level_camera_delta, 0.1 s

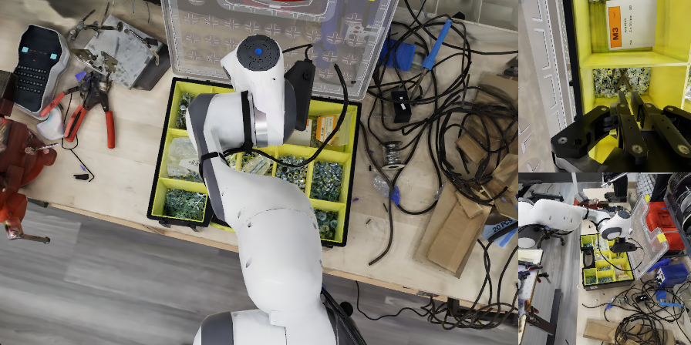R 2 1163 369, 1 100 0, -19 0 -98, 13. Camera 1247, 0 98 21, 100 0 0

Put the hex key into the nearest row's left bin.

R458427491500510501501
